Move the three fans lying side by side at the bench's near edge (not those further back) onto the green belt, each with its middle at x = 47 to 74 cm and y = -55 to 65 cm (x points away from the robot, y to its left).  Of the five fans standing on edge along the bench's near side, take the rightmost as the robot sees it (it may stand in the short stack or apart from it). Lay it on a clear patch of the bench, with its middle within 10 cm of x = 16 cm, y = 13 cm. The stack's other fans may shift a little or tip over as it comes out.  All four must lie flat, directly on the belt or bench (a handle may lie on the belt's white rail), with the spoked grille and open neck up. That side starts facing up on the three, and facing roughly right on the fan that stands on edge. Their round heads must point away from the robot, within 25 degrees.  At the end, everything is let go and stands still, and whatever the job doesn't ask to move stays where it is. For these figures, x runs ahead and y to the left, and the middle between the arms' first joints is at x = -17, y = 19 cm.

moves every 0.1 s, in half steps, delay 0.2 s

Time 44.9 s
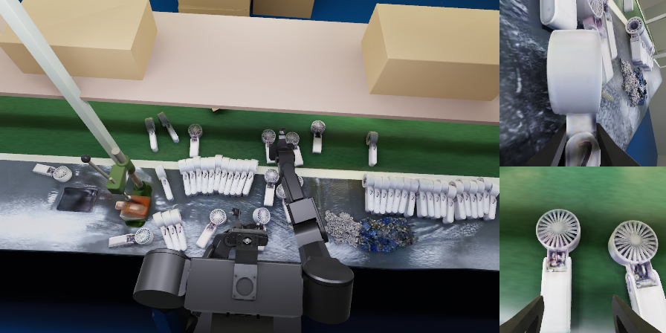C562 R541802432496570571600500506057e571775325 L520813342580543541554418480023e439794257

L498508500
L498508500
L498508498
L498506498
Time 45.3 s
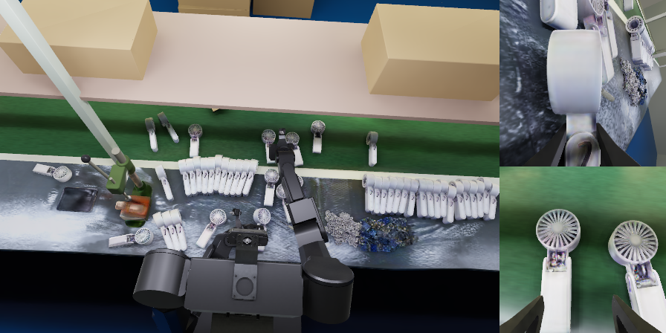C562 R541802432496570571600500506057e571775325 L520814342581543541554418480023e439794257

L498504498
hold
hold
L500500500500500500514
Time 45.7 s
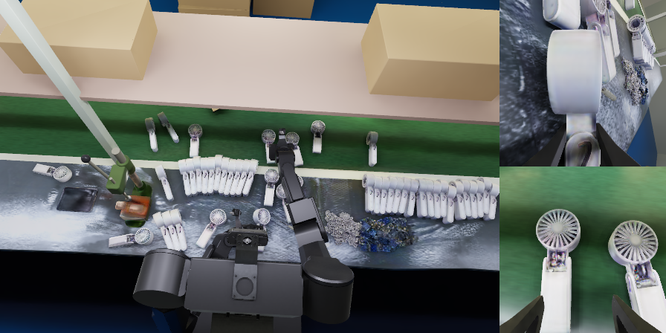C562 R541802432496570571600500506057e571775325 L520814342581543541554418480023e439794257

L500500500500500500510
L496498500500500500518
L492496500500500500509
L484496501500500500509
L480498503500500500505
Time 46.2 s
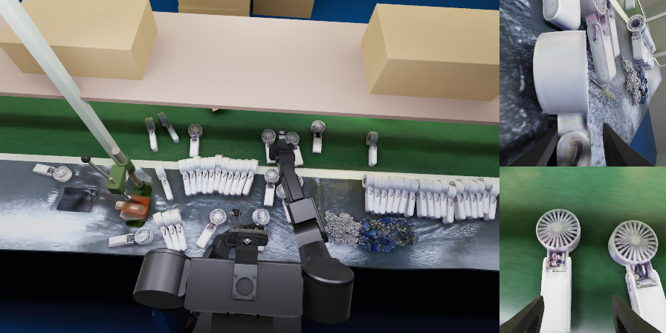C562 R541802432496570571600500506057e571775325 L520814342581543540554418480035e439794257

L476496503
L472498504
L472496504
L470496504
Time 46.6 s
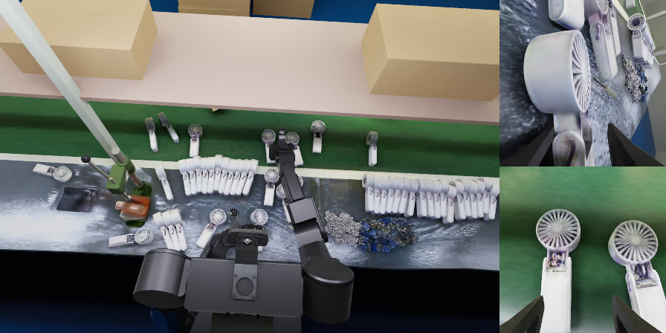C562 R541802432496570571600500506057e571775325 L518815341581543539553418480044e436793257

L470486502
L468478500
L466462500
L464456498
